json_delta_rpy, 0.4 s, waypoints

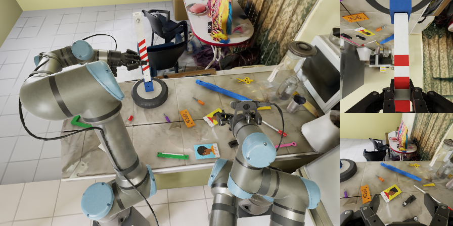R 261 -226 301, 80 -17 -58, -14 -99 11, 88. L 629 127 274, 8 -96 -26, 100 9 0, 27. Camera -155 49 945, 56 -3 -83, -9 -100 -3

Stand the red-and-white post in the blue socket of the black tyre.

{"left": {"position": {"x": -0.4, "y": -0.7, "z": -5.4}, "rotation": {"roll": 0.0, "pitch": 0.1, "yaw": -0.1}, "grip": 0.00}}
